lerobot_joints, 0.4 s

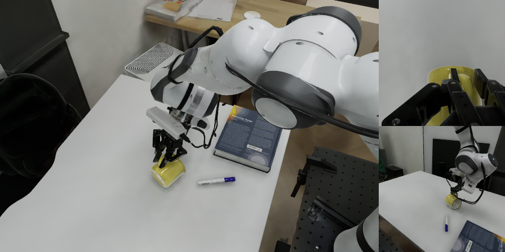R joints 0 46 -19 -106 73 126 40, 615 -78 108, 23 56 -80, 93 -36 1, 27. Camera 297 411 962, 26 -60 -76, -92 -40 0
{"j1.pos": 0.0, "j2.pos": 46.0, "j3.pos": -19.3, "j4.pos": -105.7, "j5.pos": 73.1, "j6.pos": 125.9, "j7.pos": 39.7, "grip.pos": 31}

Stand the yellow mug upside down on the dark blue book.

{"j1.pos": 24.3, "j2.pos": 45.5, "j3.pos": -33.3, "j4.pos": -110.3, "j5.pos": 48.1, "j6.pos": 141.7, "j7.pos": 70.4, "grip.pos": 30}
